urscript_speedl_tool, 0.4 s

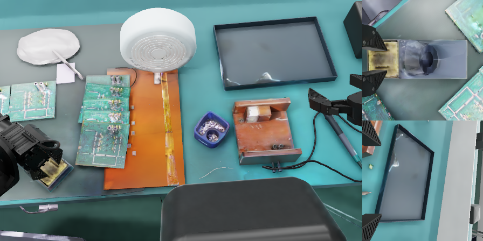R 357 767 482, -28 58 76, 94 0 35, 108. L -327 857 301, -7 100 6, 61 -1 79, 35. Camera 911, 0 90 44, 100 0 0

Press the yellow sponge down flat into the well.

speedl(in_tool([0.000, 0.000, 0.000, 0.00, 0.00, 0.00]), a=5) # right
rq_move(0) # right
speedl(in_tool([0.000, -0.001, 0.019, 0.00, 0.00, 0.00]), a=5) # left
rq_move(175) # left
